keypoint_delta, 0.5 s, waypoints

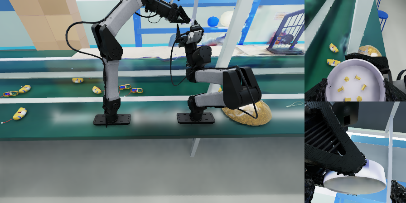R 160 154 741, -18 -76 62, 98 -17 8, 82. L 154 137 742, 91 41 -2, 6 -18 -98, 57. Camera 587, -1 65 76, 100 2 0

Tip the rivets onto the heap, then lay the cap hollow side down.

R500500500495501500504500501 L499499499501500508501497494
